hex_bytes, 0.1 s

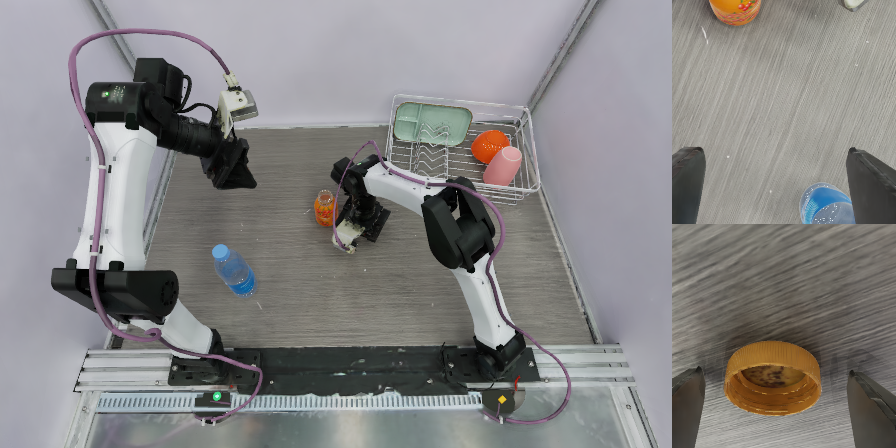R 68 835 493, 1 100 -2, -89 2 46, 62. L -180 519 425, 71 66 25, 39 -8 -92, 61. Camera 852, -2 87 50, 100 2 0

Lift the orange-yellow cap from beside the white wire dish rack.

8037F67FF800800800AE480080080080080080049F
